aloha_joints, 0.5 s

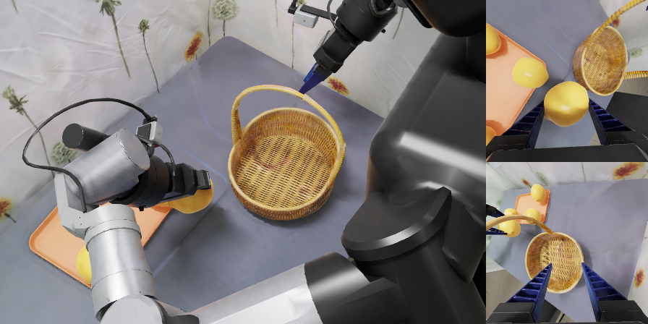R joints -2 -48 -4 -137 -64 83 -64, 313 -198 182, 40 42 -81, 23 -90 -36, 61. L joints -51 53 -44 -86 94 72 106, 382 112 134, -6 -54 -84, -75 -54 39, 78. Camera 42 450 968, 29 -45 -84, -84 -55 0
[-0.898, 0.928, -0.776, -1.510, 1.632, 1.260, 1.857, 0.75, -0.043, -0.836, -0.062, -2.386, -1.109, 1.443, -1.114, 0.59]

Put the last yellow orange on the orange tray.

[-0.890, 0.975, -0.753, -1.466, 1.589, 1.198, 1.704, 0.56, -0.396, -0.930, -0.037, -2.163, -1.461, 1.615, -0.965, 0.58]
